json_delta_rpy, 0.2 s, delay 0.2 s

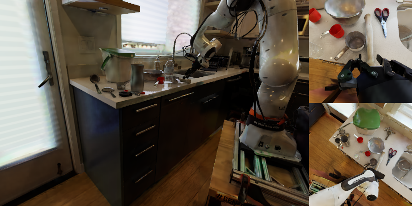R 502 -438 47, 59 -2 -81, -8 -100 -3, 59. Camera 139 747 270, 44 -83 -35, -87 -49 6

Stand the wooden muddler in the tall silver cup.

{"arm": {"position": {"x": 2.8, "y": -0.3, "z": -3.5}}}
